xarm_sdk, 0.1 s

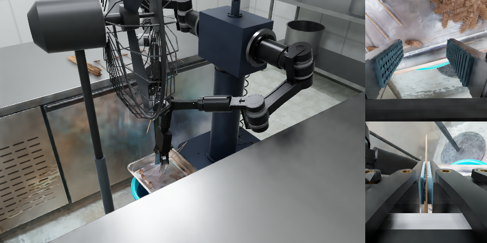R 417 -30 741, 40 68 -61, 31 -73 -61, 1. L 468 72 464, 17 0 -99, 19 98 3, 54. Camera 1024 1099 1522, -46 -69 -56, -83 56 0
right.set_servo_cartesian([416.6, -29.7, 741.0, -134.9, -30.1, -3.8])
right.set_gripper_position(15)
left.set_servo_cartesian([467.8, 72.1, 464.2, 178.1, 9.6, 168.5])
left.set_gripper_position(543)

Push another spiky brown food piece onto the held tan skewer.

right.set_servo_cartesian([416.5, -29.6, 741.1, -134.9, -30.1, -3.8])
right.set_gripper_position(0)
left.set_servo_cartesian([474.5, 65.7, 454.2, 178.8, 11.3, 166.1])
left.set_gripper_position(553)
